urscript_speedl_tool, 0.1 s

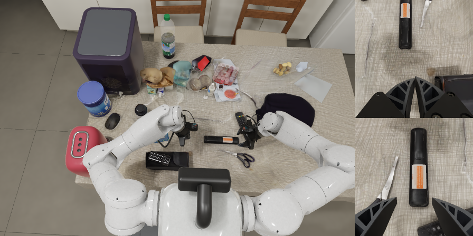R 326 1170 377, -42 91 0, 4 1 100, 55. L 55 1102 369, 34 94 -2, -5 0 -100, 9. Camera 1234, 0 92 39, 100 0 0

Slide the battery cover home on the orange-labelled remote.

speedl(in_tool([-0.070, -0.056, -0.199, 0.00, 0.00, 0.00]), a=5) # right
rq_move(94) # right
speedl(in_tool([0.000, 0.000, 0.000, 0.00, 0.00, 0.00]), a=5) # left
rq_move(232) # left
